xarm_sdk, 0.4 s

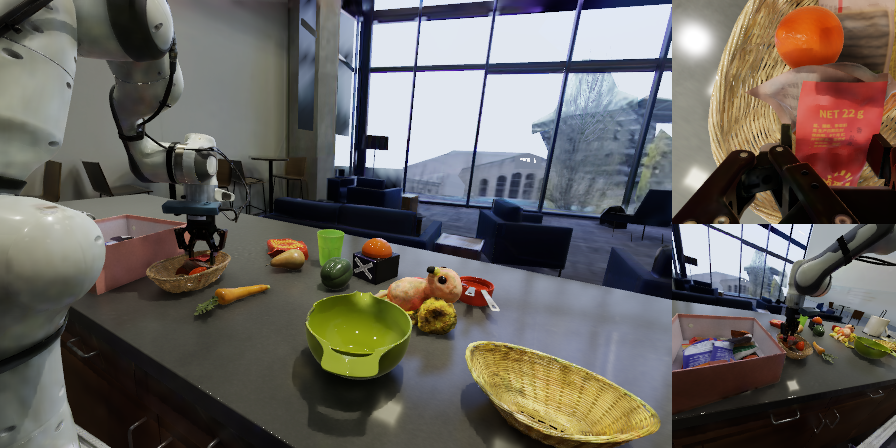R 517 248 48, -8 -4 -100, -43 90 0, 55. Camera -127 -444 382, 89 39 -23, 41 -91 4
arm.set_servo_cartesian([517.0, 247.9, 48.5, -179.9, -5.3, -154.3])
arm.set_gripper_position(535)

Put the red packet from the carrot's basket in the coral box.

arm.set_servo_cartesian([515.5, 247.4, 49.1, -180.0, -5.4, -154.1])
arm.set_gripper_position(587)
